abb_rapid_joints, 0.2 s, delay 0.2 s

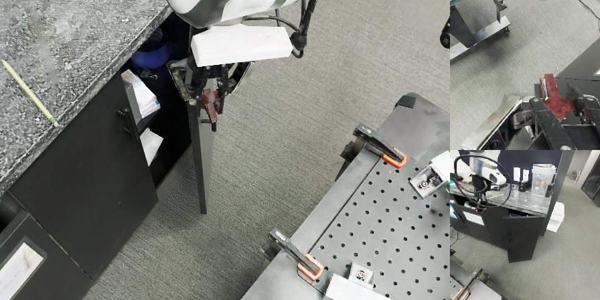R joints -1 23 3 -116 24 127 13, 553 84 63, -17 34 -93, 50 84 22, 36. Camera 226 407 817, 30 -34 -89, -74 -67 0
MoveAbsJ [-1.0,23.4,2.5,-115.5,23.9,127.2,13.2], vmax, fine, tool0;
g_MoveTo 36.0;

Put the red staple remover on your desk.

MoveAbsJ [-2.2,12.0,3.2,-131.2,20.0,127.2,-1.7], vmax, fine, tool0;
g_MoveTo 0.2;
